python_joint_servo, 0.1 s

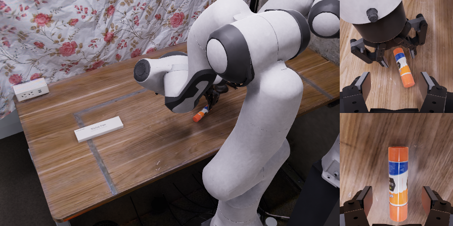R joints 38 23 -8 -123 6 147 50, 493 37 65, 0 1 -100, -94 -35 0, 55. L joints 7 -7 -7 -149 -71 134 101, 460 136 186, 24 -66 -71, -97 -9 -24, 55. Camera -398 695 1032, 64 -36 -68, -49 -87 -1
right.servo_j([0.661, 0.410, -0.137, -2.152, 0.107, 2.557, 0.878])
right.gripper.move(0.055)
left.servo_j([0.120, -0.118, -0.130, -2.602, -1.237, 2.347, 1.759])
left.gripper.move(0.055)

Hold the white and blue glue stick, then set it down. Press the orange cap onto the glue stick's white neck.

right.servo_j([0.667, 0.391, -0.143, -2.156, 0.096, 2.540, 0.889])
